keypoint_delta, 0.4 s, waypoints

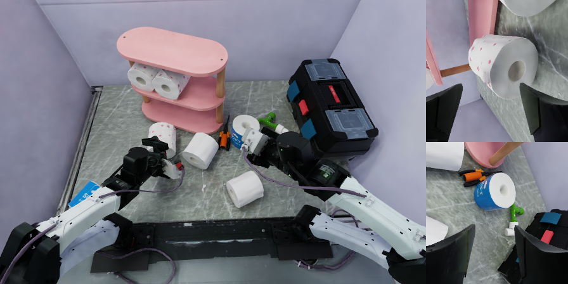R 153 634 395, -47 45 76, 46 -61 65, 55. L -201 745 439, 34 47 81, 0 86 -51, 84. Camera 860, 0 85 53, 100 -1 0

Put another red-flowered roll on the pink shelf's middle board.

R500501500502495504499500497 L507494520504492513496478505
